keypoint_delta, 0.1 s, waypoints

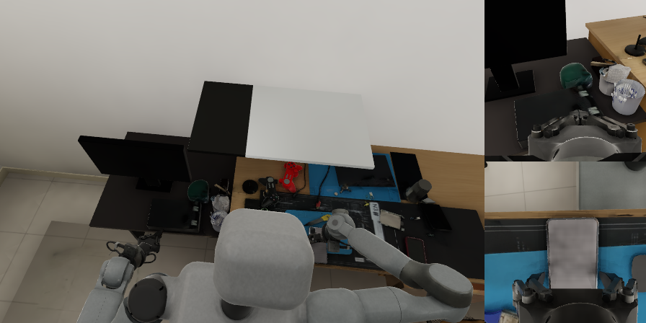R 381 1292 419, 1 99 10, -100 0 10, 86. L -301 1173 428, 27 60 75, 94 0 -34, 0. Camera 1311, 2 83 55, 100 -3 0

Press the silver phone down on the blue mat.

R499496500505499500496499501 L500500500500499501500499501
